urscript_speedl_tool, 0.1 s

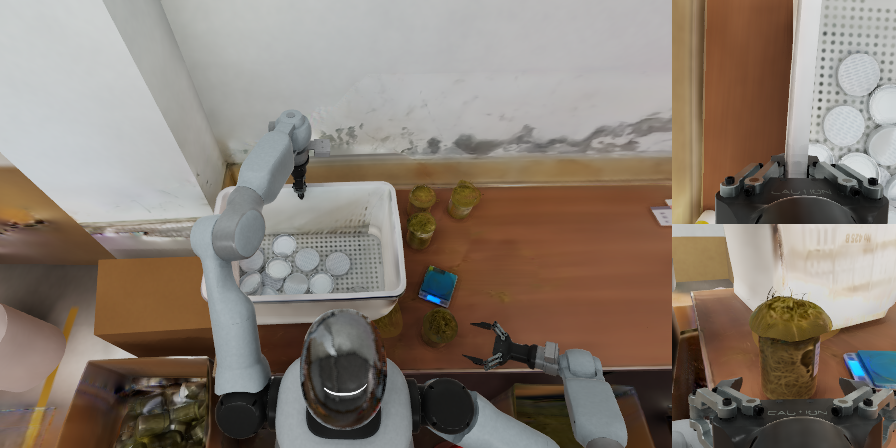R 368 1194 318, -87 34 36, 39 0 92, 101. L -130 1006 721, -3 100 4, 8 4 -100, 18. Camera 1273, -2 85 52, 100 2 0

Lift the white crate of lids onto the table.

speedl(in_tool([0.000, 0.000, 0.000, 0.00, 0.00, 0.00]), a=5) # right
rq_move(1) # right
speedl(in_tool([0.002, -0.015, 0.019, -0.07, -0.04, 0.02]), a=5) # left
rq_move(255) # left
